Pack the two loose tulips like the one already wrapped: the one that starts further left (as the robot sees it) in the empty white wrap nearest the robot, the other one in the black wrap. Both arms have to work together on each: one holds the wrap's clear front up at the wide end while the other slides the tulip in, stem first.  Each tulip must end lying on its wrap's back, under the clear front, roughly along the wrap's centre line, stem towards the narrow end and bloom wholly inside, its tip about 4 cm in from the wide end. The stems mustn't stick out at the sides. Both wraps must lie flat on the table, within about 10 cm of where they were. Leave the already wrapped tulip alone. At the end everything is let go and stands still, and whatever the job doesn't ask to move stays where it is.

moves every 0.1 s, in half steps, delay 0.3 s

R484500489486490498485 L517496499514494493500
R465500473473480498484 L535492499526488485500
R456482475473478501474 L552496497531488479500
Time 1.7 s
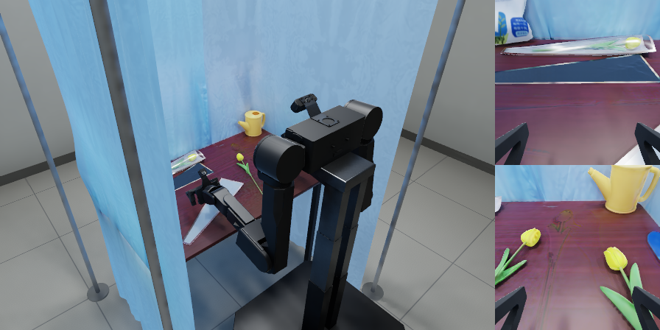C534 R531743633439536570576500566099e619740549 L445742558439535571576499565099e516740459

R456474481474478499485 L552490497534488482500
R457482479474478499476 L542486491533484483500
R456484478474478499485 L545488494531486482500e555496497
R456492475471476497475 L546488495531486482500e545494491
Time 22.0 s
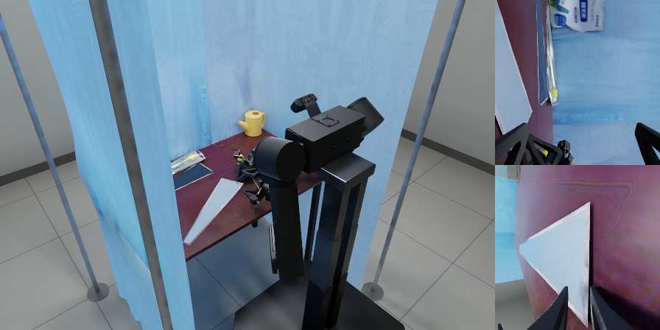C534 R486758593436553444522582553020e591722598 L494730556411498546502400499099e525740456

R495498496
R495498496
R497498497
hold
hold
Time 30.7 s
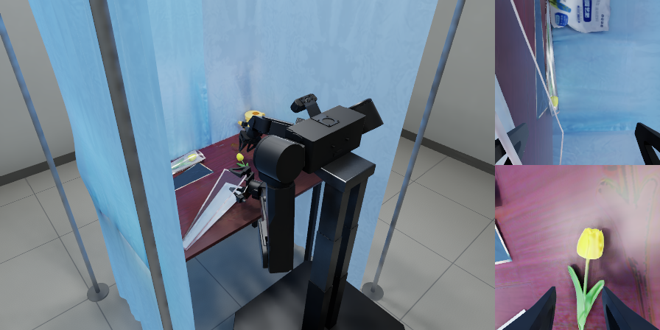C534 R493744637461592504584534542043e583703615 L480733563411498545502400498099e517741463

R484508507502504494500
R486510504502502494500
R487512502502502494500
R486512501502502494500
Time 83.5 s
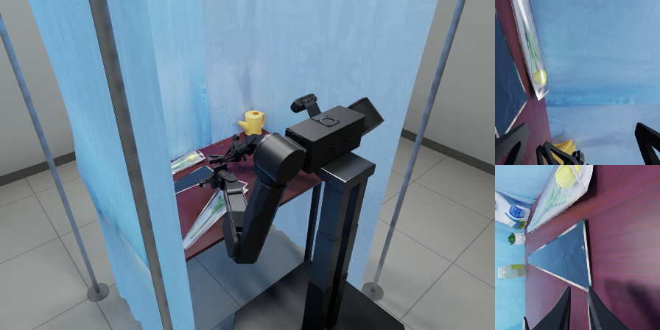C534 R468748620416552488546582535015e582719599 L456729585441498580501400498099e490735468

R510502519
R510502519
R508500518
R505498512
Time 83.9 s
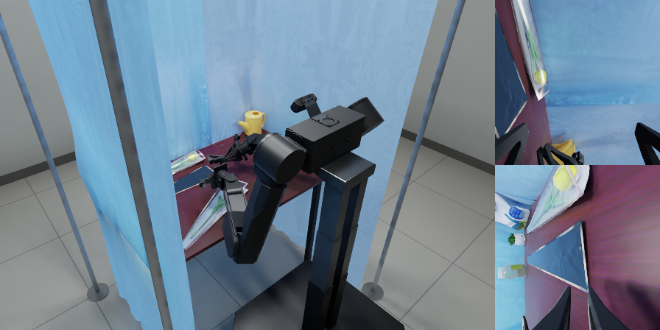C534 R470748621416552489546582534015e583719599 L456729585441498580501400498099e490735468

R500496506
R499496502
hold
hold
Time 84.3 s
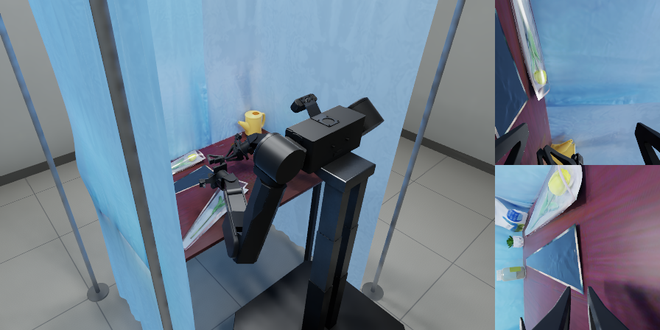C534 R471749623416553490547582534015e583719600 L456729585441498580501400498099e490735468

hold
R481512497500498503500
R461524496500494503500
R450538491498494499500
R437536475498492499500
R455528469498494499500
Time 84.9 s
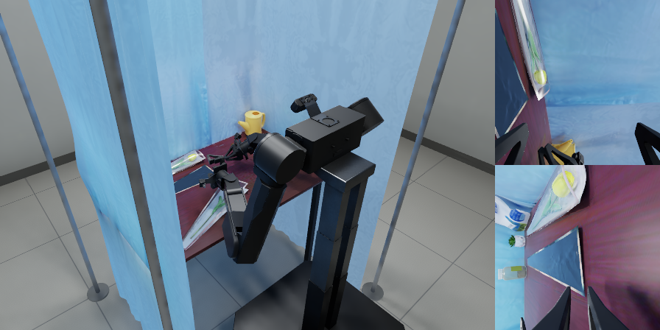C534 R470750626415552489545582535015e581718600 L456729585441498580501400498099e490735468

R466530479500496497500
R469528484501494498500
R464526480500494497500
R467518477
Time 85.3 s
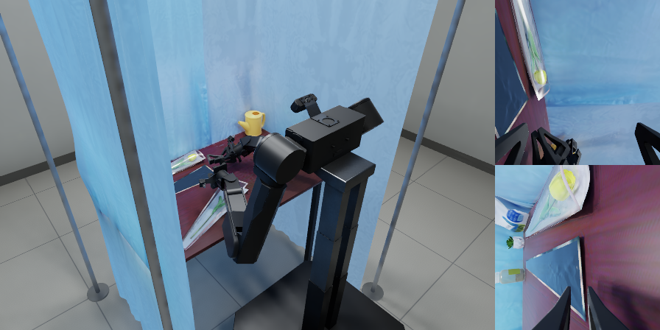C534 R462753625415550487543583536015e573715601 L456729585441498580501400498099e490735468

R474520478501494498500
R479522479
R479518479
R480512477
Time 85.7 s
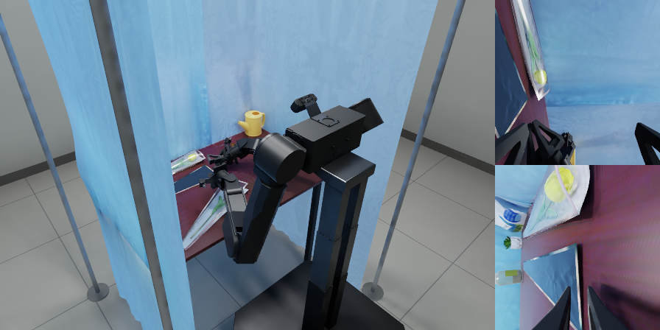C534 R457757625415550485542583538015e567712601 L456729585441498580501400498099e490735468

R483510477
R487512478
R487514478
R487514478
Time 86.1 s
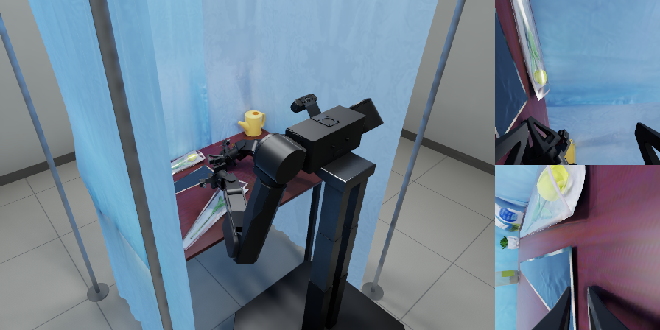C534 R456759625415550485542583537015e564711600 L456729585441498580501400498099e490735468

R488514477
R490512475
R491512474
R491512474
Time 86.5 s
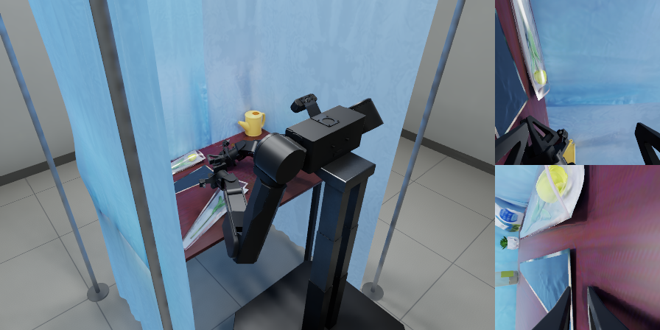C534 R456759625414549485541583538015e563710601 L456729585441498580501400498099e490735468

R492512475
R493510478
R496510480
R499510486
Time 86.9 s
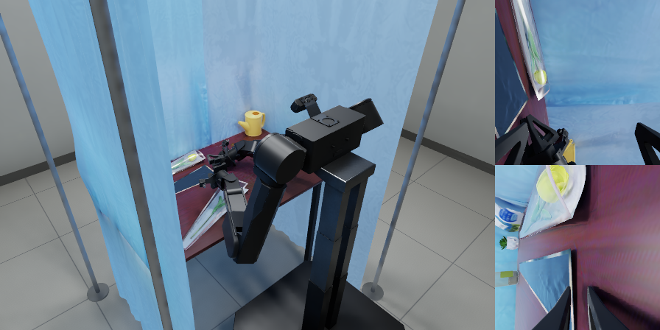C534 R455759625414550485541582539015e562710600 L456729585441498580501400498099e490735468

R501508490
R501510490
R501508490
R501508490
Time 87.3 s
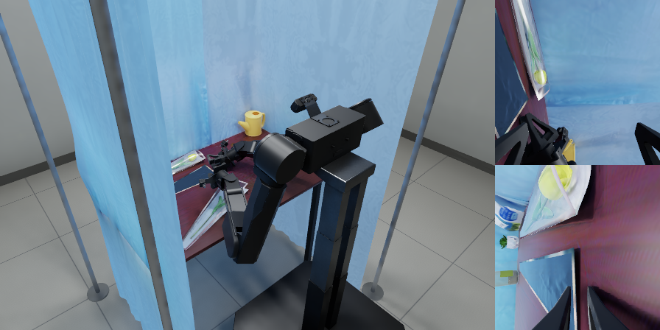C534 R454759624414550485541583539015e562710600 L456729585441498580501400498099e490735468

R501508490
R501508490
R501508490
R501508490
R501508490
R501508490
R501498490
R499488489
R498486487
R498488493
R497492497
R497494497
R494494495
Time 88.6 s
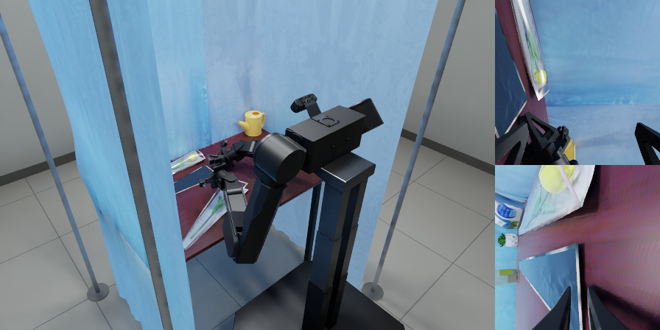C534 R454759621416551484543582538015e562710599 L456729585441498580501400498099e490735468

R492494493
R492494493
R493494496
R494494498
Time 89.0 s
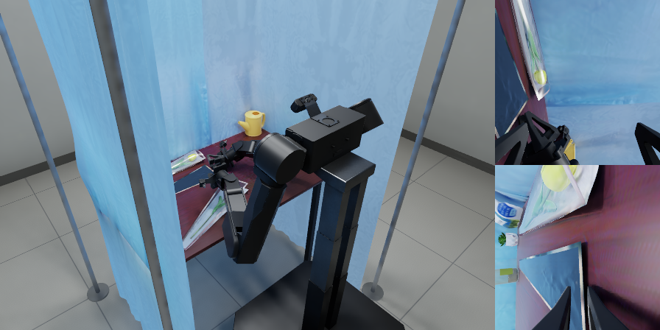C534 R453759620416551484542582539015e562710599 L456729585441498580501400498099e490735468

R493496499
R493494499
R493494499
R495490503502500501495
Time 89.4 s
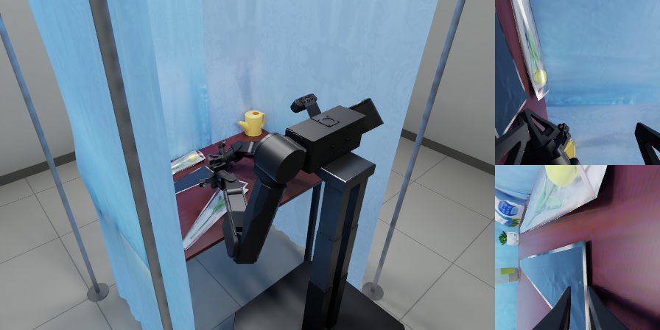C534 R451759619416551483542582539015e561710598 L456729585441498580501400498099e490735468

R498490506502500501495
R498490509500500503495
R498488509502502504495
R498488511500502503495
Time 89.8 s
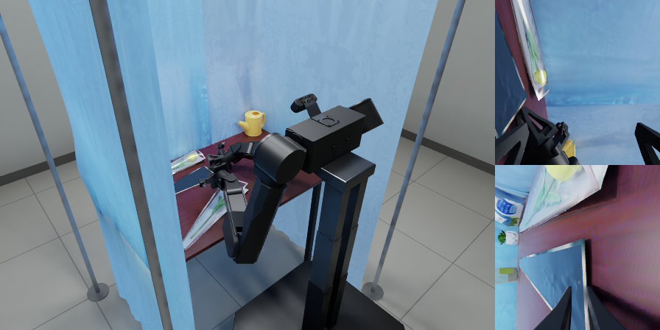C534 R451759617416552483543582539010e560710598 L456729585441498580501400498099e490735468

R498488509
R498490509
R499490507
R499492507
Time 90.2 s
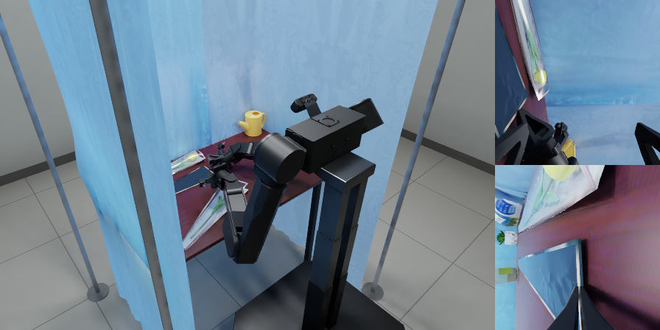C534 R451760618416552483543582539001e560710598 L456729585441498580501400498099e490735468

R500496506
R500496506
R502498504
hold
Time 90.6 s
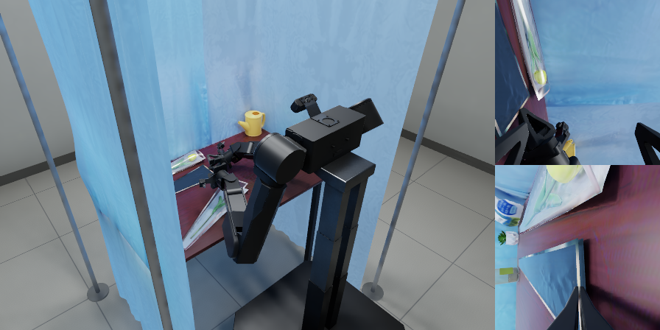C534 R451759618416551483542582539001e560710598 L456729585441498580501400498099e490735468

hold
R506486500504502498500
R513470500507504495500
R527458499510504495500
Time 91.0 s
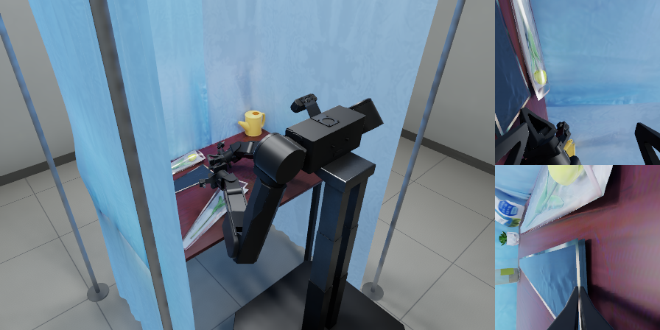C534 R450759618416551483542582539001e560710598 L456729585441498580501400498099e490735468

R544468498509506492500
R551466496509506492500
R549460492509506492500
R540452490512504492500
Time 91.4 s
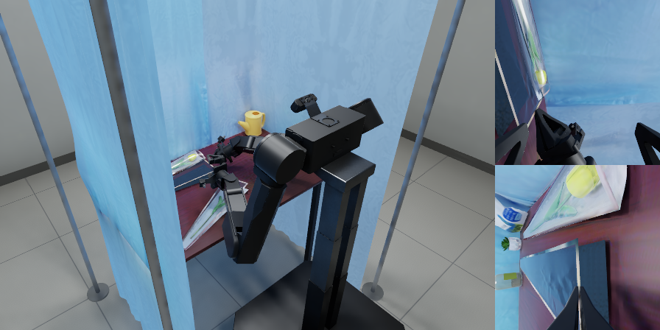C534 R453750620417556491548578539001e565712599 L456729585441498580501400498099e490735468

R538454490511504491500
R527456487511502491500 L485512521488500492500
R518458489511502491500 L469524542477500483500
R508476491508500494500 L458504556489500491500
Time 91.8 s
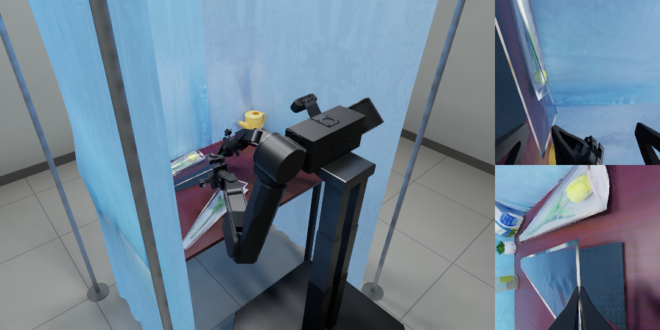C534 R461742620421561498555573540001e572714601 L456729585441498580501400498099e490735469

R501486498507498498500 L459496551
R505502504 L472516529
R507516504 L479522519508498507500
R510522506 L480510520521498515500
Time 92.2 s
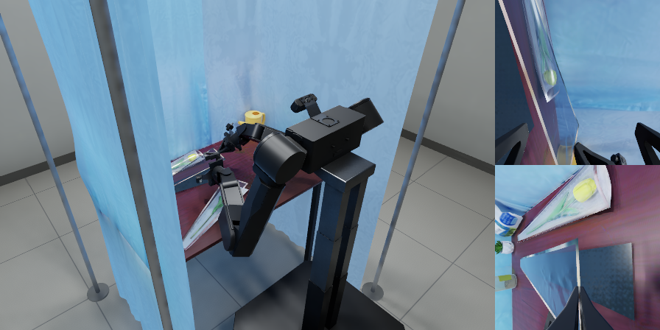C534 R463735618424565502559569542001e573713602 L451731592442508581495400506099e487734476

R513522506501500496520 L487524515508498509500
R516522506501502496520 L493528508
R518518507501502496517 L500508503e507504504
R520512504501500496506 Le507504504
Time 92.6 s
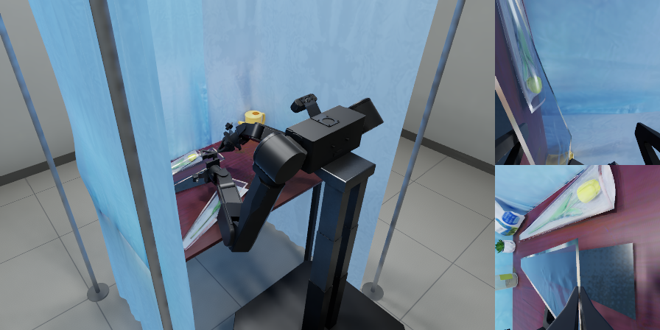C534 R462734618423564501558569543004e573713602 L447731596441497580501400496099e486734480

R526508504500500497509
R526508504500502497507
R527510502
R525514498
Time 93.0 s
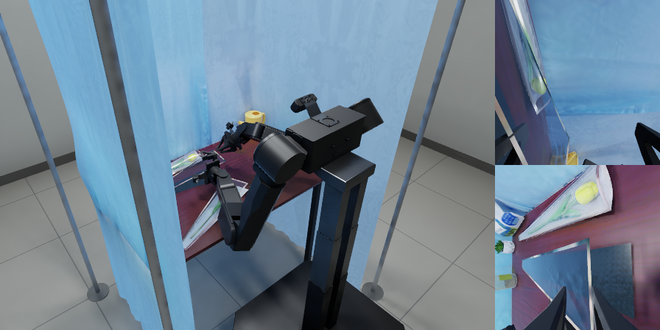C534 R464733619424564502559568544025e574713603 L447733597441497581502400498099e487734481

R526512501
R526512504
R521514503
R517518502
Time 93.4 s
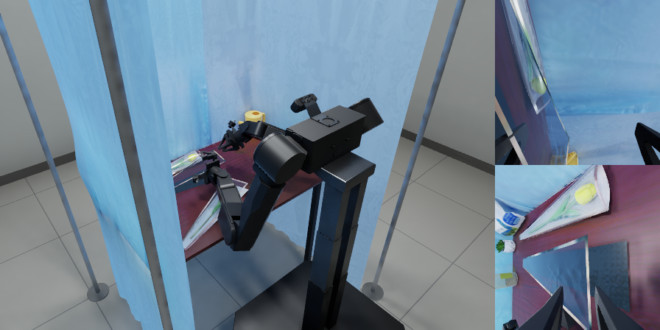C534 R466732619424565503559568544029e576713604 L447733597441497581502400498099e487734482

R514520499
R514520499
R514520499
R514520499
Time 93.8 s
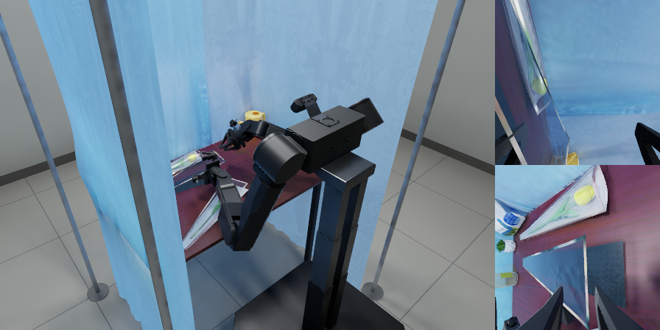C534 R467731619424564503559568544029e577713604 L447733597441497580502400498099e487734482

R510516501
R504506501
hold
hold
R501500511500500500519
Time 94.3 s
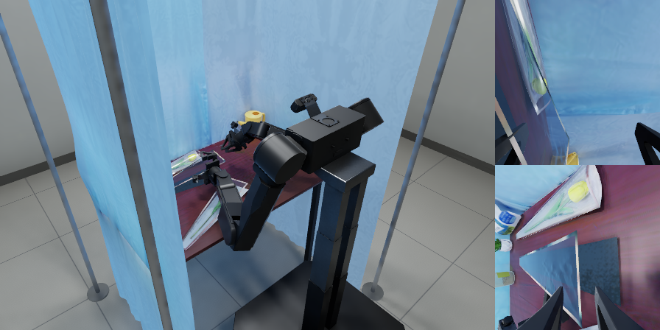C534 R469733619424565503560567543029e578714604 L447733597441497580502400498099e487734482

R500498518500500500519
R499498526501500498511
R496496526
R492488528
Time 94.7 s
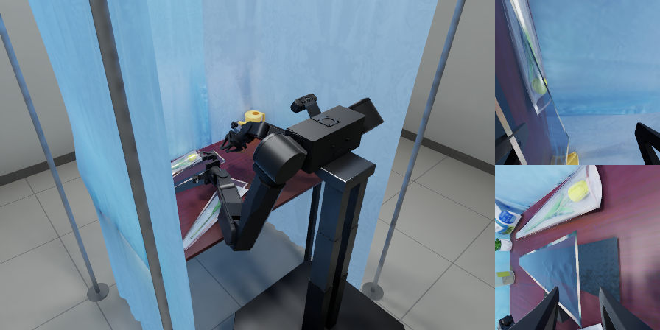C534 R469733620425566502560567543047e578714604 L447733597441497580502400498099e487734482

R492484525
R494486526
R495488522
R494488516
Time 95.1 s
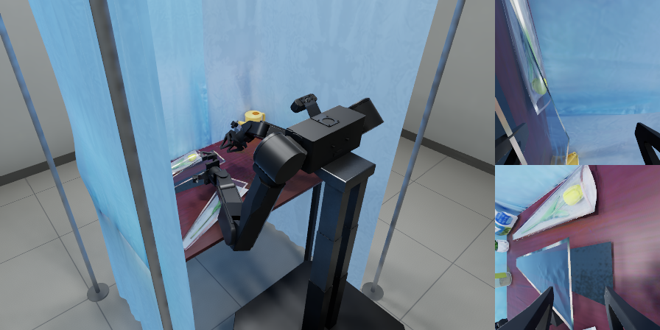C534 R469734622425566502560567544048e578713605 L447733597441497580502400498099e487734482

R495488512
R495488509
R495488509
R496490507
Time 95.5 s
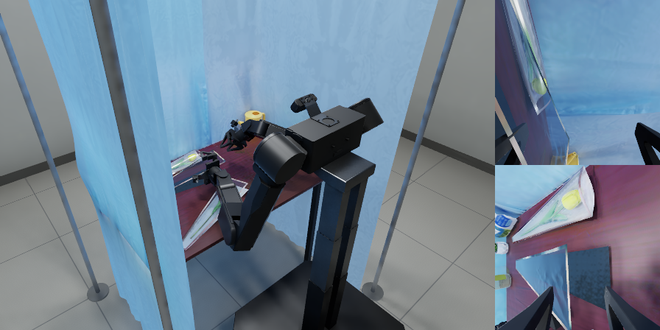C534 R469734624425567502561567544048e578712606 L447733597441497580502400498099e487734482

R498494506
hold
hold
R500498503e501502498
R505492512503500505500e507508495
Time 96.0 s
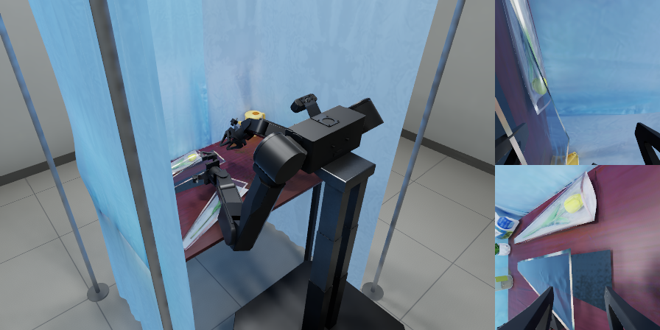C534 R469733625425566503560567544048e577711606 L447733597441497580501400498099e487734482

R512488526508498509500e515514492
R527492539511496509500e526524485
R545504546509498508500e537534479
R561514555512498508500e543540471
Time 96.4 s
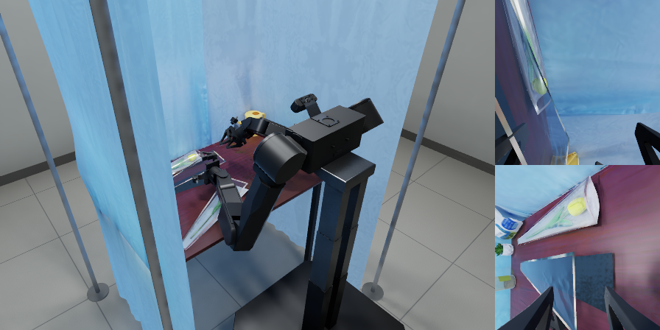C534 R468728628422562503556568547048e579712606 L447733597441497580501400498099e487734482

R574520561516498503500e547542469
R592528565518498497500e550540466
R603538564519498493500e552540463
R615550562519500487500e552540460
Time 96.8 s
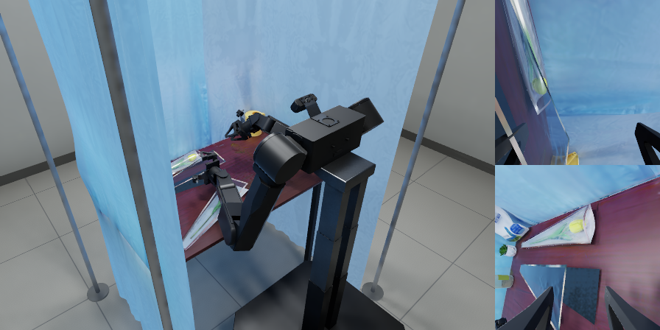C534 R478726640418556507549565558048e585717602 L447733597441497580501400498099e487734482

R626562555518500482500e552538458
R633570545517498477500e552536458
R633574538515500473500e549532458
R630574530509502471500e544526461
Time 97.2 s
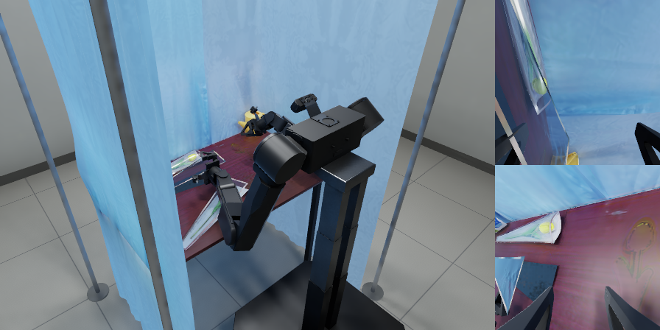C534 R495730651421559514550551569048e592723597 L447733597441497580501400498099e487734482

R619568518505500473500e538522464
R603560512505500475500e532518469
R583550505504502480500e525514474
R552538497499502486500e517510480
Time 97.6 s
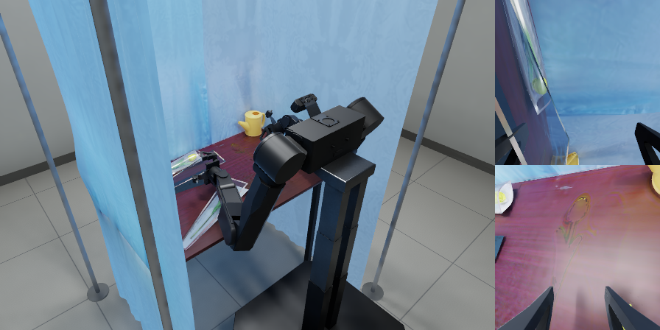C534 R523742660434572520557531576048e601728590 L447733597441497580501400498099e487734482

R525524492498500493500e510506488
R511514493
R509514492
R511514493
